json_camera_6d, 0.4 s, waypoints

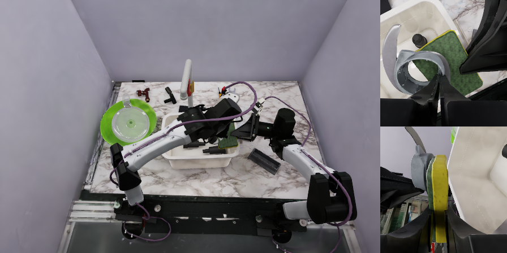R 172 25 830, -97 -17 20, 15 28 95, 13. L 124 5 799, 41 -17 90, 88 34 -34, 4. Camera 974, -3 -53 -85
{"right": {"position": [0.172, 0.025, 0.830], "rotation": [0.217, -0.945, 0.245, 0.146, 0.280, 0.949], "gripper": 0.013}, "left": {"position": [0.124, 0.005, 0.799], "rotation": [0.252, -0.924, -0.287, 0.877, 0.344, -0.336], "gripper": 0.004}}

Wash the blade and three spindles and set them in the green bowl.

{"right": {"position": [0.167, -0.035, 0.844], "rotation": [0.180, -0.968, 0.176, 0.132, 0.202, 0.971], "gripper": 0.000}, "left": {"position": [0.125, 0.017, 0.799], "rotation": [0.280, -0.928, -0.244, 0.863, 0.355, -0.361], "gripper": 0.000}}
